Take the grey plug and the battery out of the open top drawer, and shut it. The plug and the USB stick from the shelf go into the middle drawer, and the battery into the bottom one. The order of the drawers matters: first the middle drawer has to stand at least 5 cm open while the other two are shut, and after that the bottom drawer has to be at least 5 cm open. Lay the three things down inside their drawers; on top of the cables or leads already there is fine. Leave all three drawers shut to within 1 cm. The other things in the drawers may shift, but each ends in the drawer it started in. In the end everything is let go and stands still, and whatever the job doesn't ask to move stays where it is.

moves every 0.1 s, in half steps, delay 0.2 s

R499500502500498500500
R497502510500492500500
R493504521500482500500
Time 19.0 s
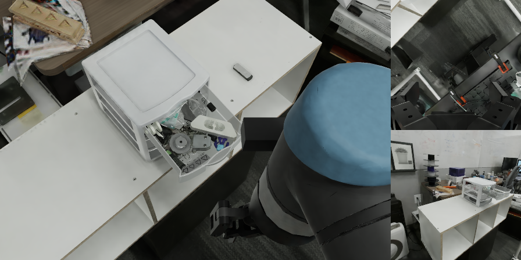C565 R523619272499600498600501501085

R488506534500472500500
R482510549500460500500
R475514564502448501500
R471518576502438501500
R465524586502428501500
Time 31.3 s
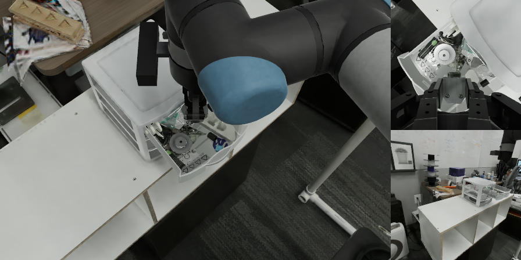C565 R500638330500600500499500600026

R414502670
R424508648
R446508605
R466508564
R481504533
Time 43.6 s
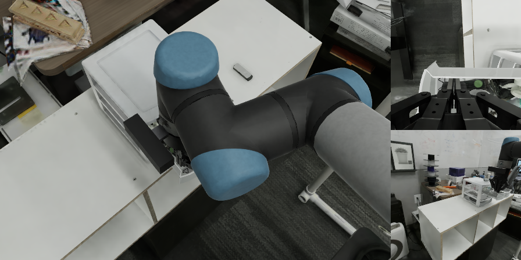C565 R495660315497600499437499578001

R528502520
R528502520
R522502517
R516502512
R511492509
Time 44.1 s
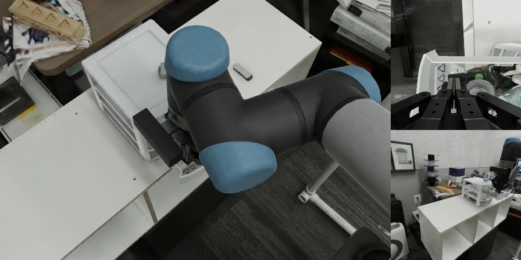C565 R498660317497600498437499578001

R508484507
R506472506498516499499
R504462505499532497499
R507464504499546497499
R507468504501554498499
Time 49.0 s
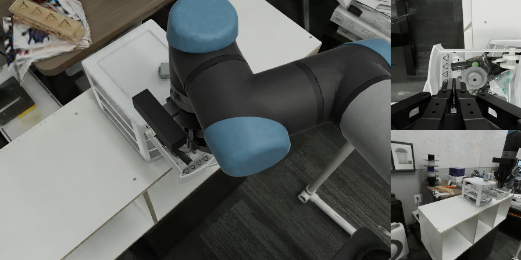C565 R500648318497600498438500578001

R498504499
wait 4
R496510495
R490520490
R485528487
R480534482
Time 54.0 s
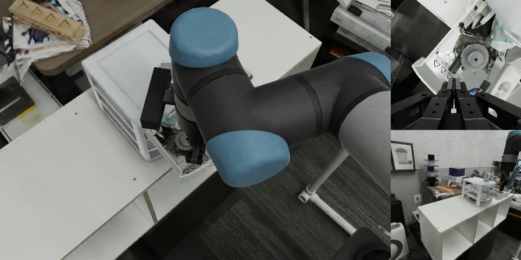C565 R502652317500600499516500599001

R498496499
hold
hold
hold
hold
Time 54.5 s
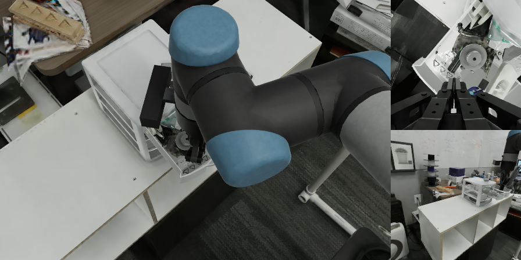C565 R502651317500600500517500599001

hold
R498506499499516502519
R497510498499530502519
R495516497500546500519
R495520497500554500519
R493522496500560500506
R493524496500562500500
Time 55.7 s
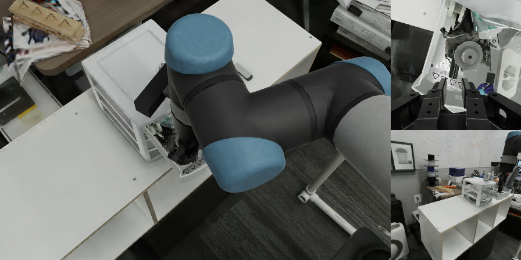C565 R501654317500600501555500583020

R501528498500510500500
R501526498
R501526498
R501524498
R501522498
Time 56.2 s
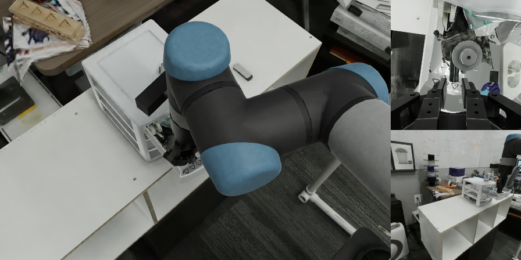C565 R500656317500600501564499577020

R501520498
R501520498
R501518498
R501516498
R501516498
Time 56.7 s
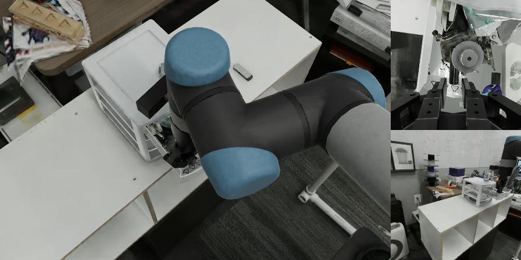C565 R500659317500600501564499577020

R501516498
R501516498
R501516498
R501516498
R501518498
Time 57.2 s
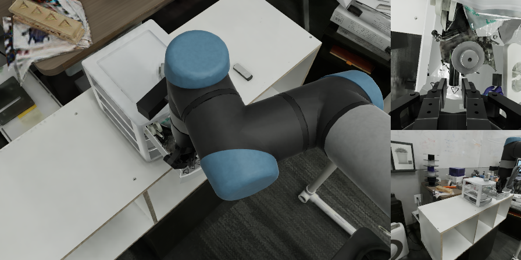C565 R500660317500600501564499577020

R501518498
R501518498
R501516498
R501514498
R503510499
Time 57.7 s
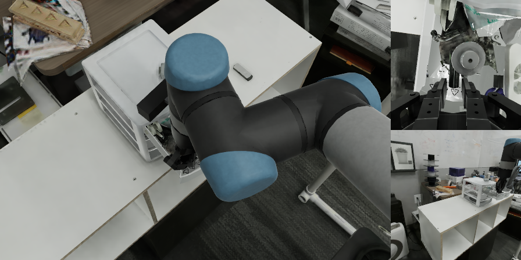C565 R500661317500600501564499577020

R503510499
R503508499
R503506499
R501504498
hold
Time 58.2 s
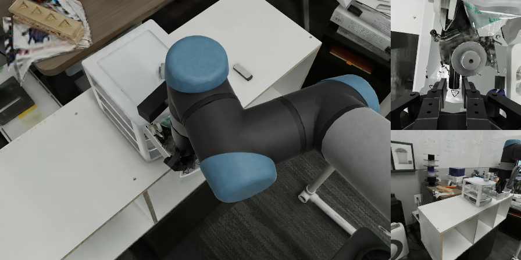C565 R500662317500600501564499577020

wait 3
R503500499498500499480
R503500499498500499480
R503500499498500499480
hold
R500498500500500500486
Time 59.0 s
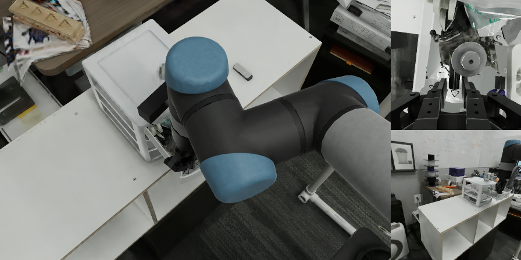C565 R500663316500600501565500576017

R500498500500500500486
R500492500500500500486
R502488501
R502486501500486500490
R503486499500472500490
R503488499500458500490
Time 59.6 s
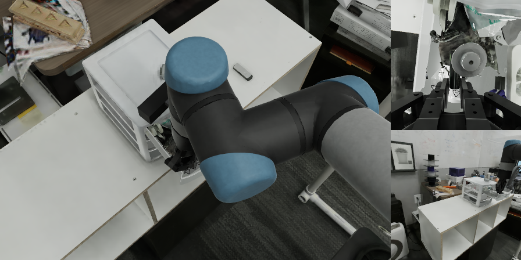C565 R500662316500600500564500577014

R503490499500450500490
R502482501500460500490
R502476501500472500490
R502464501500490500490
R501454503502502501490
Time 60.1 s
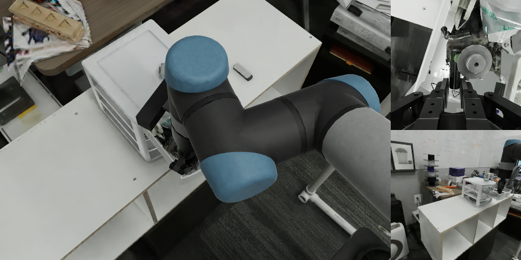C565 R501662316500600500549500587014

R501446503502512501490
R500442504502516501490
R500440504502520501490
R500450504502516501490
R498450508502520501490
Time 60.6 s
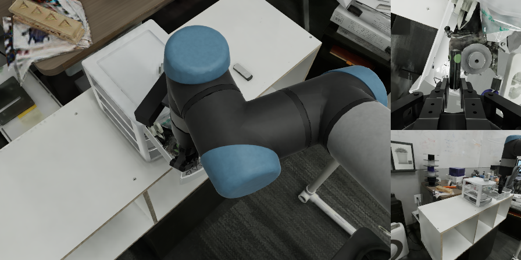C565 R501657315501600499549500587014

R495450513502522501490
R491448516502526501490
R490446517502528501490
R489452515502524501490
R489452515502526501490
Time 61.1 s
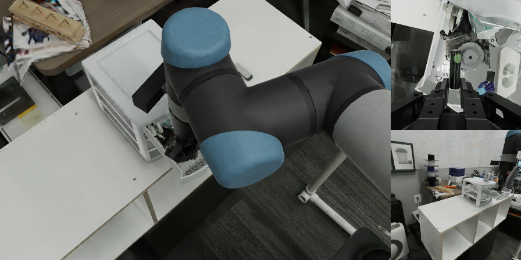C565 R500651317501600499558500581014

R487452515502526501490
R486450517502528501490
R486448517502528501490
R487454515500524500490
R490466510500518500490
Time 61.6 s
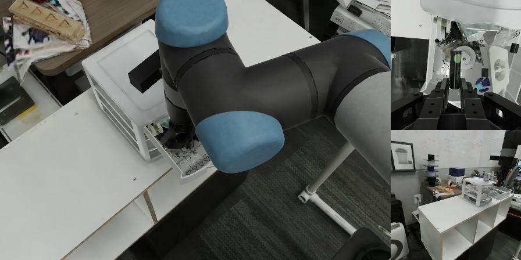C565 R499645319500600500569500572014

R493476508500510500490
R495484504
R496488503
R497490501
R497492501
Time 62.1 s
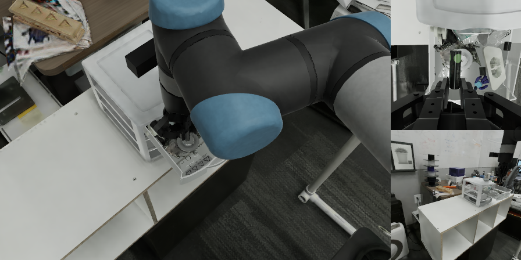C565 R498641320500600500575500566014

R497494501
R499494502
hold
hold
hold
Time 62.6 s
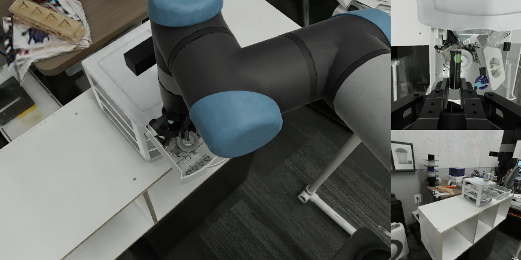C565 R497640320500600500575500566014

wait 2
R490498513
R467494546
R437494588
R408496623
R395502638
R405508621
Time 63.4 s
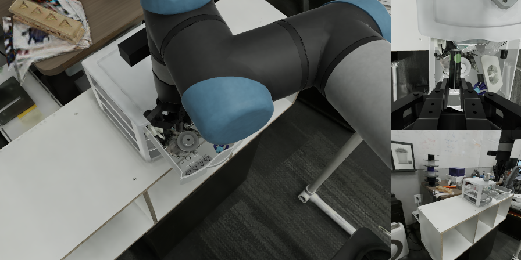C565 R494639325500600500575500566014

R431510585
R457510552
R476508526
R489506512
R493506505
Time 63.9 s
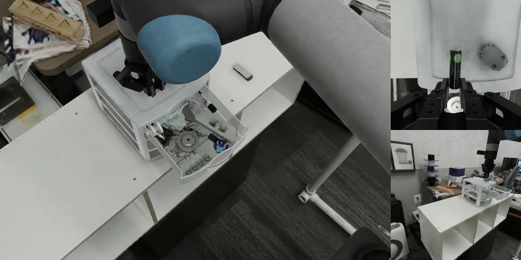C565 R482639341500600500575500566014

R496504503
hold
hold
hold
hold
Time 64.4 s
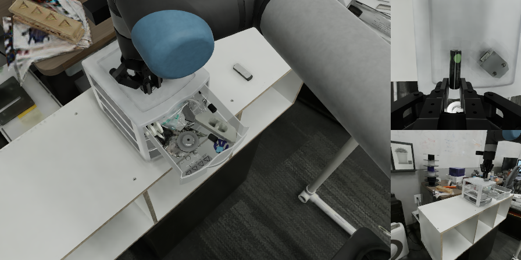C565 R481639342500600500575500566014

hold
R501514498
R501540498
R501554498
R501550498
R501538498
R500524500
R500514500
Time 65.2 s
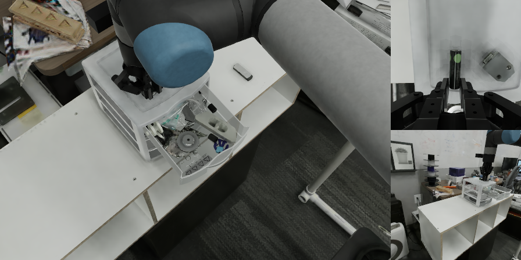C565 R481644342500600500575500566014

R500508500
R500504500
hold
hold
hold
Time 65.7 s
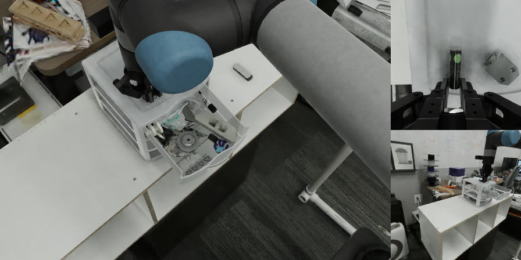C565 R481646342500600500575500566014

hold
R500498500500500500521
R500498500500500500521
R500498500500500500521
R500498500500500500521
R503486499500500500513
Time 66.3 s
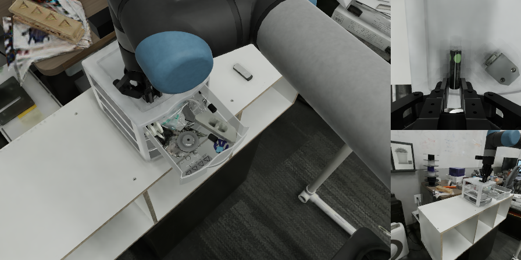C565 R481646342500600500575500566018

R503474499
R504462497
R504452497
R504448497
R512458491505498498500
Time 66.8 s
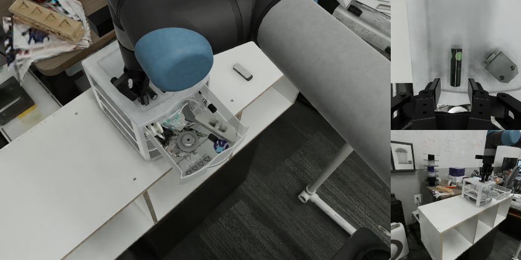C565 R481645342501600499575500566035

R519472483511496497500
R527482476515494494500
R531492469518492492500
R533498466519490490500
R529500468518490492500
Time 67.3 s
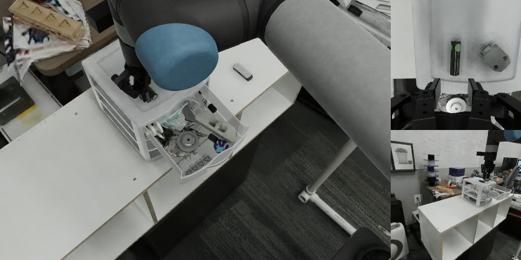C565 R483640340502600502574497567035

R529500468518490492500
R531502469518490492500
R532502468519490490500
R533502466519490490500
R534502464520490488500
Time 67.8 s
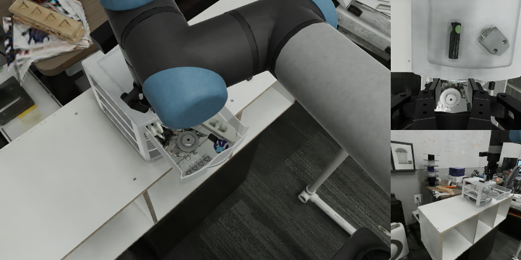C565 R487641335506599511571488570035

R529502468517490491500
R529502468517490491500
R529502468518490492500
R532502468519490490500
R533502466519490490500
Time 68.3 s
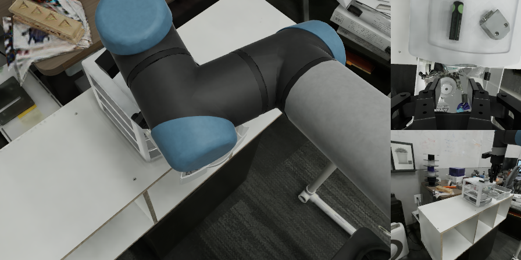C565 R492642330510597521566478572035

R534502464520490488500
R531502469518490492500
R531502469519490490500
R531504469519490490500
R532504468522488489500
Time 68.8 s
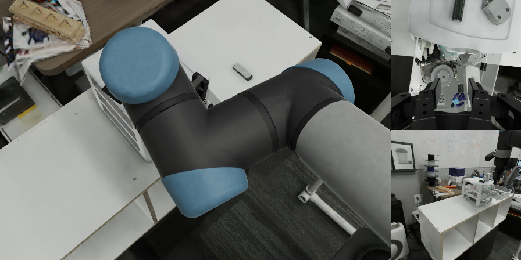C565 R496643326514594530561468573035

R533504466522488489500
R533504466522488489500
R533504466523488488500
R533504466523488488500
R533504466523488488500
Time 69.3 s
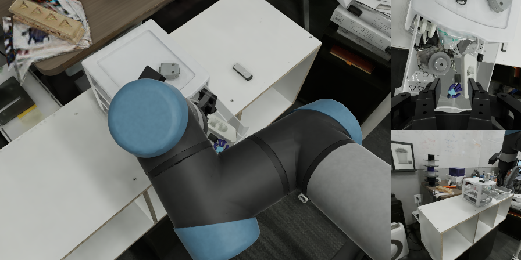C565 R501644321517590541554457572035

R534506464523488488500
R533504466523488488500
R534506464523488488500
R534504464523488488500
R534504464523488488500
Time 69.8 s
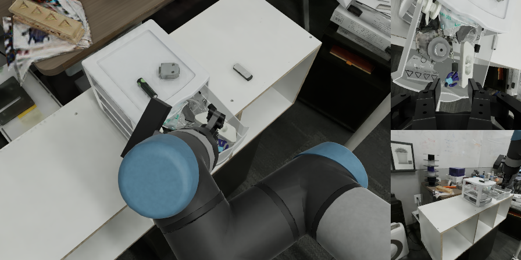C565 R506645316519583552547446570035

R534504464523488488500
R531504465522488489500
R532504463522488489500
R532504463522488489500
R534506464523488488500
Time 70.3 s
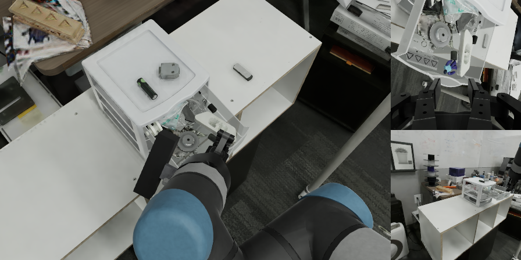C565 R510646311521575562539435566035

R534506464525488489500
R534504464523488488500
R525514475523488488500
R518524485523488488500
R512534495523488488500
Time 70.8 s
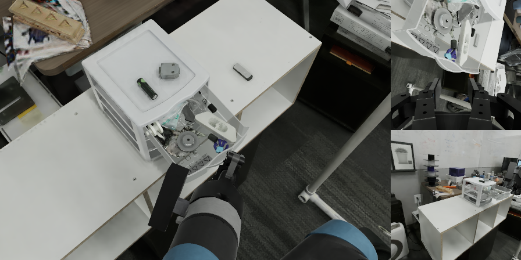C565 R515647306521566572530426560035

R507540499523488488500
R506536501519490490500
R503538502519490490500
R503540504519490490500
R503542504520488488500
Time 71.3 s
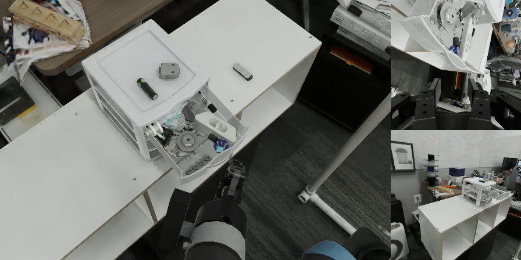C565 R517652305520556580522418552035

R504542505520488488500
R504540505518490489500
R503536504518490489500
R503534504517492491500
R503532502516492493500
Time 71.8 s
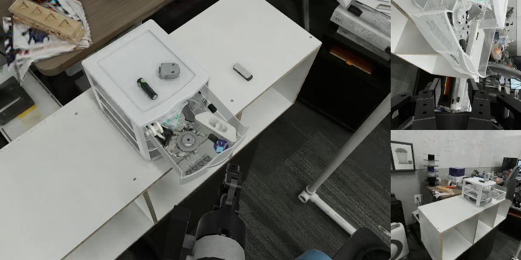C565 R517658306518547586515412545035

R503528502514492492500
R503526502513494493500
R503524502511494492500
R503522502510496494500
R503518502510496494500
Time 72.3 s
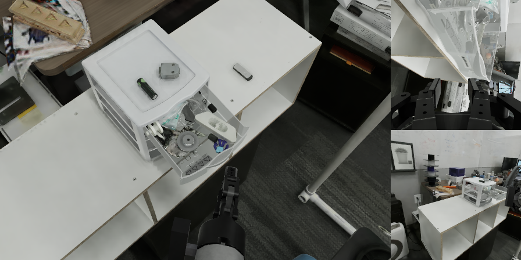C565 R517663307515540590509408539035

R501516503509496496500
R501512503506496497500
R500508504
R497504505
R496500507
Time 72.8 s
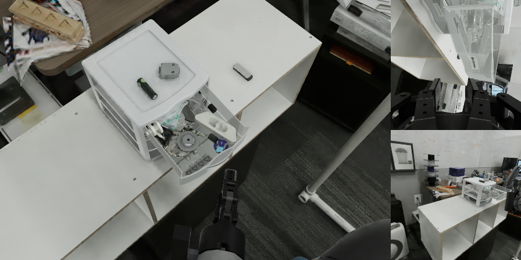C565 R517666307514535592505406535035

R495500509
R495498509
R495498509
R495498509
R495500509
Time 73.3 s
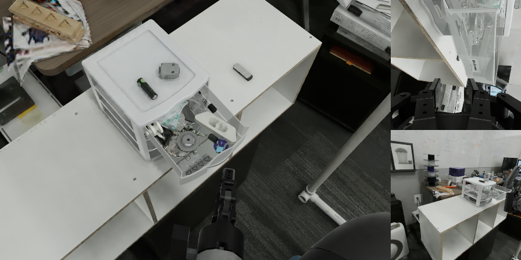C565 R516666308514535593505406534035

R495500509
R495500509
R495500509
R496498507
R496498507
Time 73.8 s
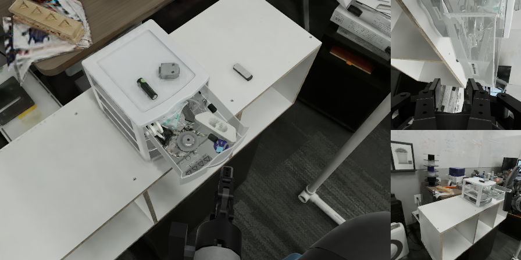C565 R515666309514534593505406534035

R496498507
R496498507
R497498505
R498498503
hold
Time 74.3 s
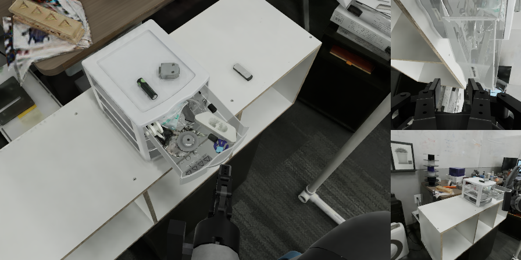C565 R514666310514535593505406534035

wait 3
R476504535500494500500
R423508608499478502500
R376508680500462500500
R368504699500458500500
R397502663500466500500
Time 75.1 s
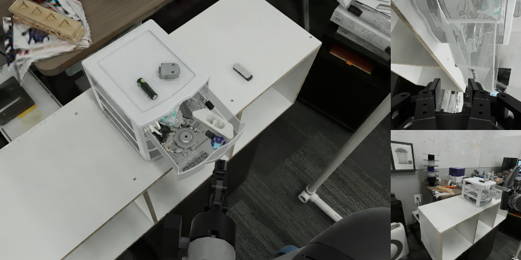C565 R511666314511535593504406534035

R434498610501476498500
R466500561501488498500
R485500531500494500500
R495502513
R499502506
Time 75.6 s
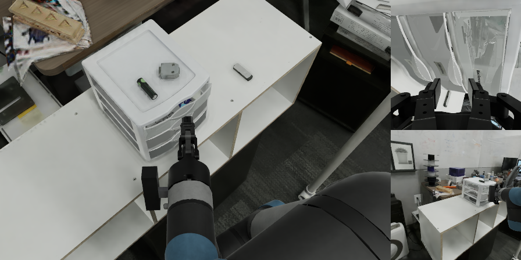C565 R496666336496534594498406534035

R501504503
hold
hold
hold
hold
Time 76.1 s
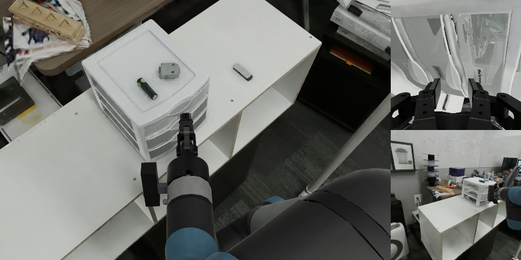C565 R496667337495534594498406534035

hold
hold
R501498498500500500465
R501498498500500500465
R501498498500500500465
hold
